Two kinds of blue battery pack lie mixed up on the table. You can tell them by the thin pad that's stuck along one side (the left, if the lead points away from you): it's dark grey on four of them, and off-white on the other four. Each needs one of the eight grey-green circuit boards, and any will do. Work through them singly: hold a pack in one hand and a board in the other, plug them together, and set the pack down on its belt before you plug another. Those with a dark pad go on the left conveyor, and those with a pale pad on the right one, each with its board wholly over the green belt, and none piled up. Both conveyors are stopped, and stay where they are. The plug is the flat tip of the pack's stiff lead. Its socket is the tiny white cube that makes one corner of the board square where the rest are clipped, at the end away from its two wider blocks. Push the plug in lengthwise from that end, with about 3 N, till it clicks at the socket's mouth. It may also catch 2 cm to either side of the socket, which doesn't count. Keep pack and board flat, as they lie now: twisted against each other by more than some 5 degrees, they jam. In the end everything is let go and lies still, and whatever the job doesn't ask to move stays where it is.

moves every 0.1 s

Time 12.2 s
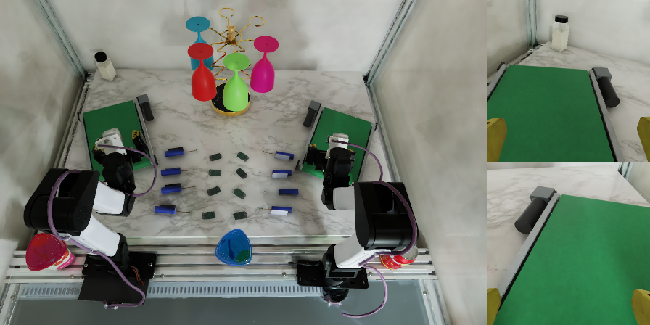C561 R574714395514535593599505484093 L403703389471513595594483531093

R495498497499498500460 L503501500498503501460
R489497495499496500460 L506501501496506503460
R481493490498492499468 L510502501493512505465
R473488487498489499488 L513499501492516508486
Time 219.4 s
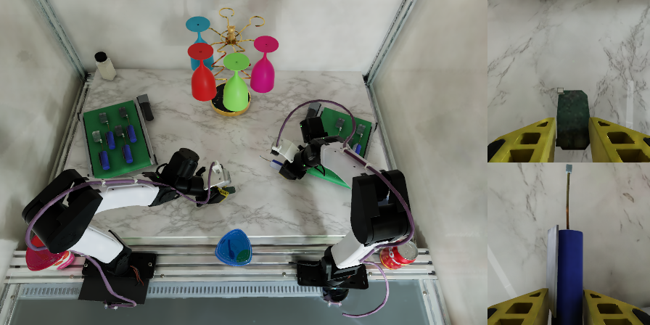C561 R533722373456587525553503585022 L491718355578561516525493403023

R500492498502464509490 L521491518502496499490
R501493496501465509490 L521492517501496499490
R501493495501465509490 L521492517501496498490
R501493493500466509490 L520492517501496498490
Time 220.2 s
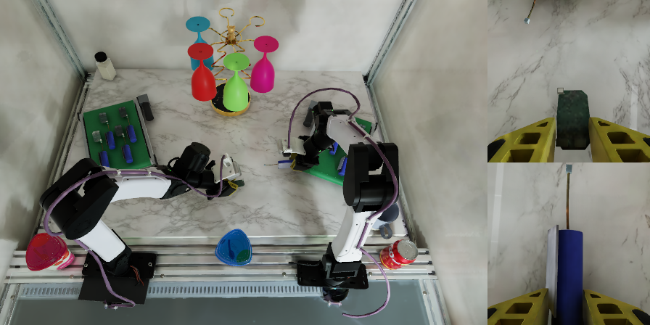C561 R540722375451587495494502600022 L499718361577561518527493404023

R481493483497486510490 L516493510501497499490
R480493485497490510490 L515493510501497499490
R478493487497491510490 L514494509
R478493489497492510490 L513495507
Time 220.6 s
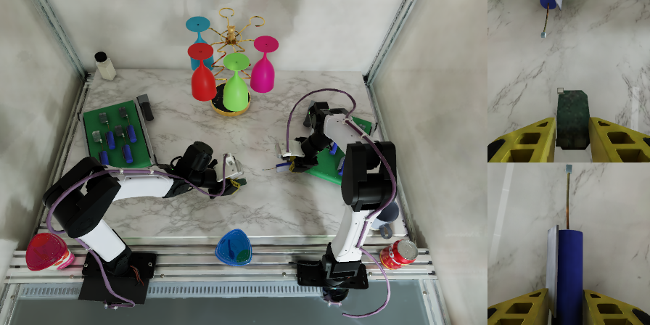C561 R538722373451587490484502599022 L500717362577561519528494404023

R479493489497493510490 L513494507
R481493490497494510490 L513495507
R484493490496496510490 L512494508
R486493491496497510490 L511494507
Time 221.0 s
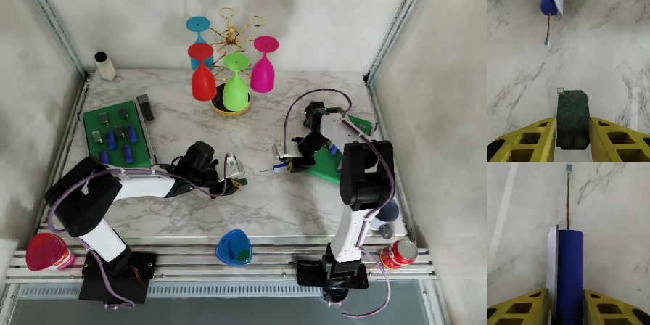C561 R536722372452587488480502598022 L501718362577561519528494404023

R487493492496498510490 L511494507
R487493491496499510490 L511494507
R487493492496499510490 L511494507
R489494493497499509490 L509495506
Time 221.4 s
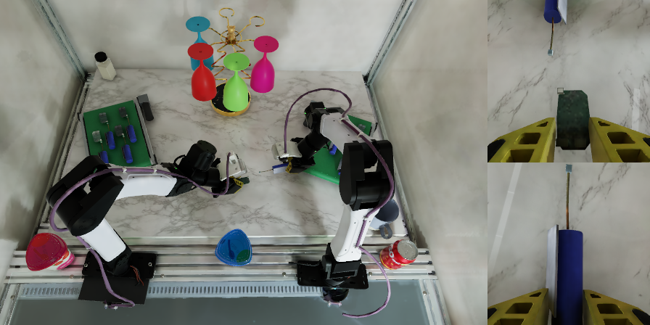C561 R535721371449585487479503598022 L503717363577560520529494404023

R491495494498499507490 L505497504
R493496496498500505490 L502499502
R496498498499500503490
R498499499
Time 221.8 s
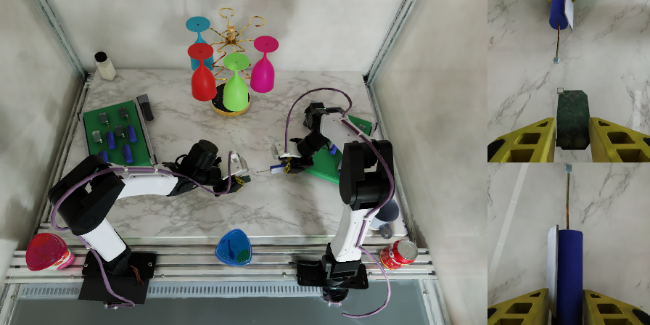C561 R533720370445582485478503597022 L503716364577560521530494405023

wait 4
R500501500
R500502500501500500490
R499502499501499502490
R498503499502499502490
R497504499502498503490
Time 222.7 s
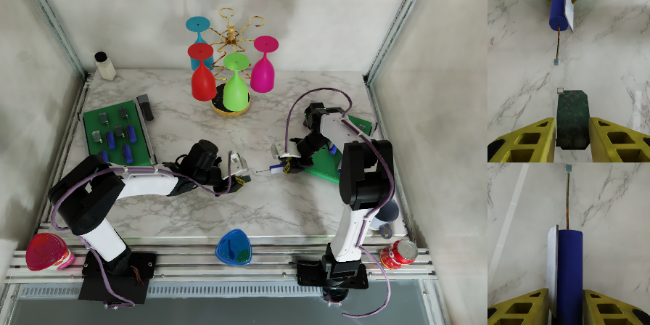C561 R533720370444581484477503597022 L503716364577560521530494405023

R497505499503498504490
R497504500503499504490
R498503501503499503490
R499502503503500502490
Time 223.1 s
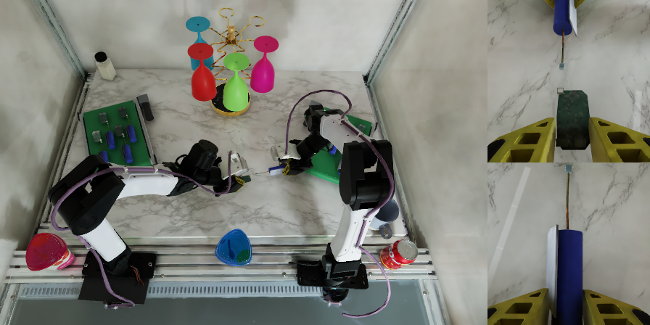C561 R532720369442580484476502597022 L503716364577560521530494405023

R500502503503500501490
R500502503
R500501502
R500500502
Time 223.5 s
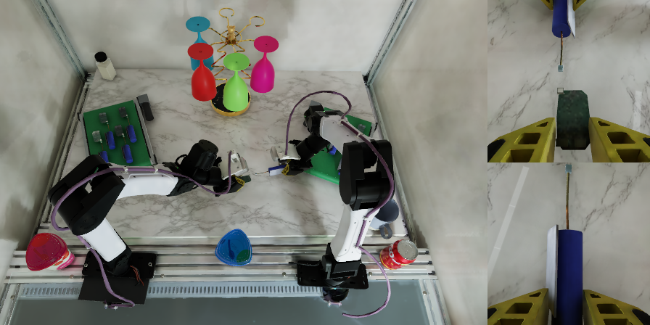C561 R532721369442580485476501597022 L503716364577560521530494405023

R501499502
R501498501
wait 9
R497499498500499500490
R495498497
R493499496500497500490
R491499496500497500490
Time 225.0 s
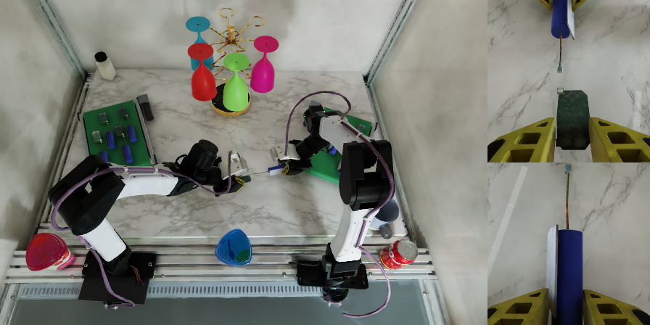C561 R532721369442580485475500597022 L503716364577560521530494405023

R490499495500496500490
R490498496501500501490 L501499500501501499490
R491498496501503502490 L502498500
R493498496501503502490 L502497500
